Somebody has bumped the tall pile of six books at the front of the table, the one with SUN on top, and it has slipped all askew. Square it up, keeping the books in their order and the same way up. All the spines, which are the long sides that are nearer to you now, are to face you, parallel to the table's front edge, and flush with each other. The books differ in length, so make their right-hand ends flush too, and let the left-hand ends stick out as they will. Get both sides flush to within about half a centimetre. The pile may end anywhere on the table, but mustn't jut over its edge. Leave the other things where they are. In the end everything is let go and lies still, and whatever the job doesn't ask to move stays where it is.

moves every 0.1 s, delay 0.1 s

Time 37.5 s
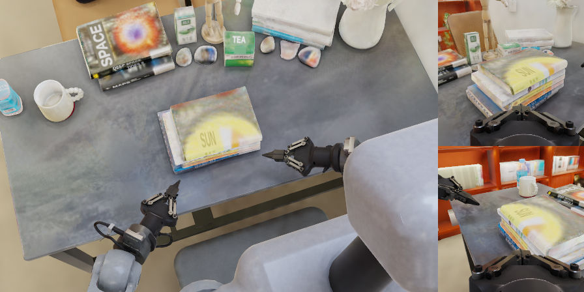C571 R526818352410542516518501598000e638785260 L477818338540542581589500455000e435745200

R502500498 L503500498
R501500499
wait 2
R507485498501500500540 L497485495501500500540
R512471498500500500540 L495471489501500500540
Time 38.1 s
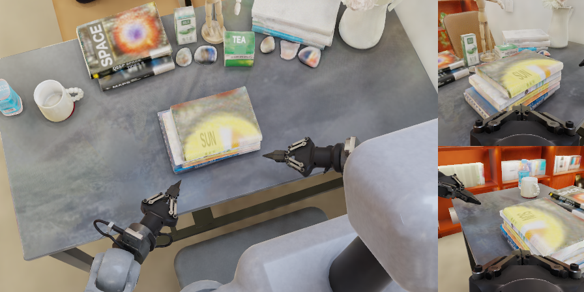C571 R527817352411542516518500598005e640784259 L478817337541543581589499455004e434742199

R514464498500499500540 L494464487500500501540
R515464498501499500540 L496464487500501500540
R515464498501500500540 L495464487500501500540
R515464498501500500535 L493465487500500500535
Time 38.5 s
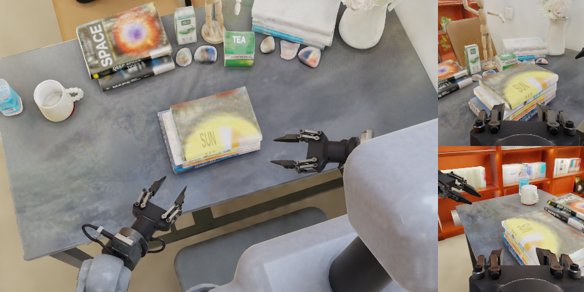C571 R533804351411542515517501599062e644781259 L475803332541543580589499454061e436732193

R509478499501500500520 L496478493501499500520
R503493500501500500508 L499493498501499501508
hold
hold
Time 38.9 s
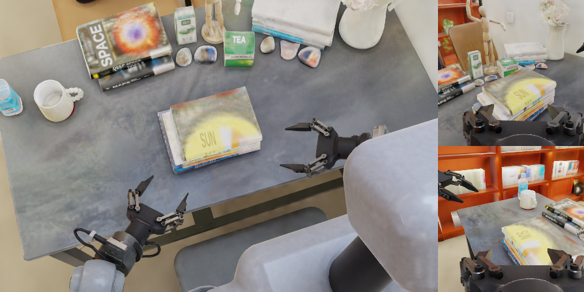C571 R536797350411542516517500598089e646780258 L474796329541542581589500455088e441729187

hold
hold
hold
hold
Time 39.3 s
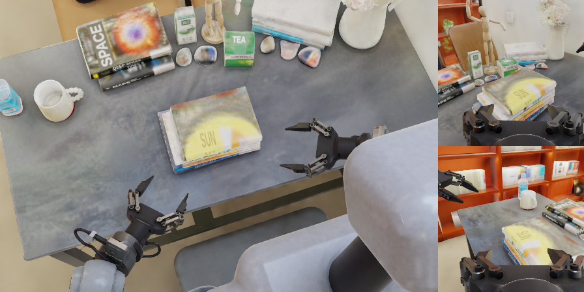C571 R536797350411542516517500599089e646780258 L474796329541542581589500455088e441729187

hold
hold
hold
hold
